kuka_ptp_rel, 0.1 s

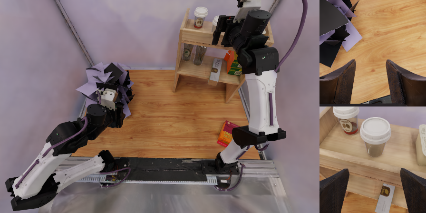R joints 12 99 138 -46 11 1, 444 -241 512, 99 2 -12, 2 -100 1, 81. L joints -46 43 68 -60 -26 -18, 180 212 294, 83 -23 -52, -26 -97 1, 47. Camera -114 13 855, 51 2 -86, 2 -100 -1

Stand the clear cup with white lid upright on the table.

R: PTP_REL {A1 -0.34, A2 2.04, A3 1.77, A4 0.97, A5 -0.36, A6 -0.10}
R: GRIP(81.7)
L: GRIP(46.9)
